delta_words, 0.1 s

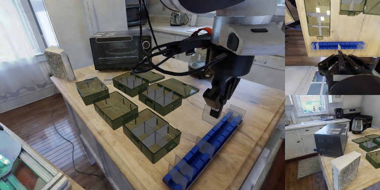R 175 245 290, 1 100 0, 75 -1 66, 2. Camera 384, -2 54 84, 100 4 0

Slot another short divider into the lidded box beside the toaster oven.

R left 18 up 14 away 31 tipleft 1 close 2
